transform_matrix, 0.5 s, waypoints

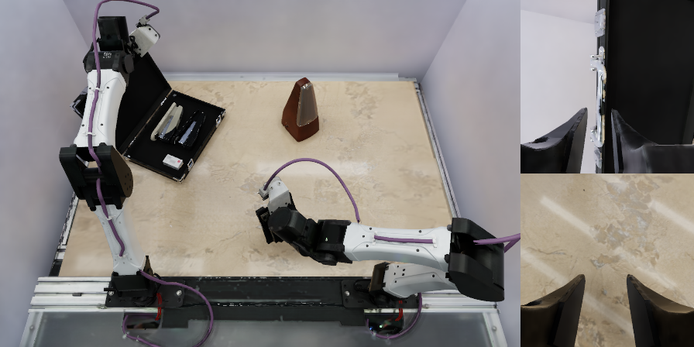R 173 -21 104, 68 46 -58, 56 -83 0, 46. L 559 414 266, 74 35 -57, -26 -64 -73, 25. Camera -157 6 955, 48 0 -88, 0 -100 0
right matrix: 0.482 0.556 0.677 0.173 0.318 -0.831 0.457 -0.021 0.817 -0.005 -0.577 0.104; gripper: 0.046
left matrix: 0.613 -0.263 0.745 0.559 -0.691 -0.635 0.345 0.414 0.382 -0.726 -0.571 0.266; gripper: 0.025

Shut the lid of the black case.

left matrix: 0.610 -0.284 0.740 0.564 -0.700 -0.632 0.334 0.417 0.372 -0.721 -0.584 0.255; gripper: 0.012
